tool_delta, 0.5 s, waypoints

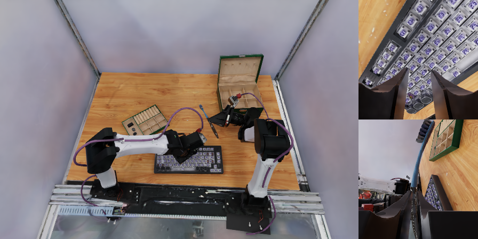R 132 819 488, -94 -2 34, 8 96 28, 9. L -18 889 330, 18 93 32, 59 16 -79, 31. Camera 954, -2 86 51, 100 3 0

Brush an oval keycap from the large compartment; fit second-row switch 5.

R500500500500500500491 L475420490525511448501
